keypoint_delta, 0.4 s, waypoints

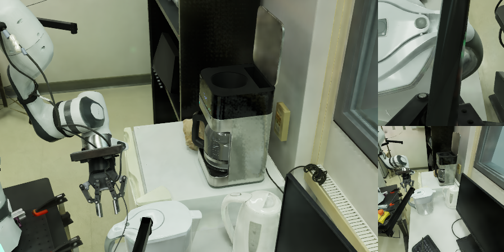R -224 890 967, 19 70 -68, -98 15 -12, 39. Camera 1005, 0 53 85, 100 0 0

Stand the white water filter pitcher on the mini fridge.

R491505489507497501499502501
